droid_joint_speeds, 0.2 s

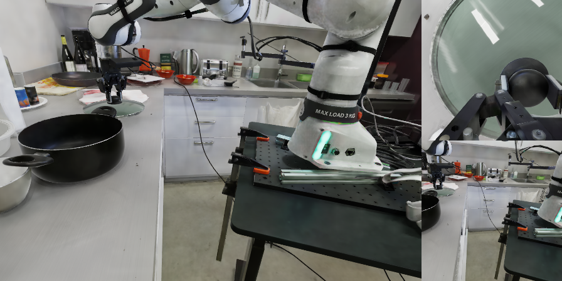R joints -22 69 14 -50 -16 118 5, 764 -202 89, 0 1 -100, 26 97 1, 46. Camera 175 568 359, 18 -88 -44, -97 -23 7

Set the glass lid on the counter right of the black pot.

[0.02, 0.17, -0.01, 0.12, -0.01, 0.06, -0.01, 0.93]
